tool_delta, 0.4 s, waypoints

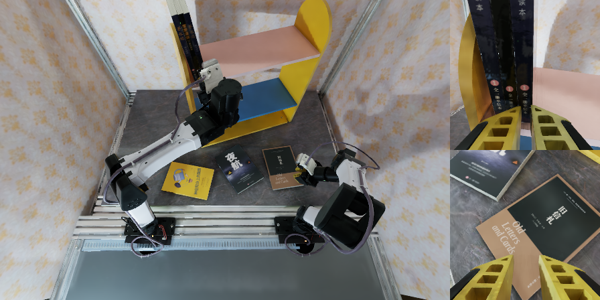R 309 772 315, -56 75 35, 49 -4 87, 24. L -61 424 499, -39 2 92, 91 -13 39, 7. Camera 854, 0 87 48, 100 0 0

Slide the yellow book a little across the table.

R547463520507502500510 L501494468495490494501
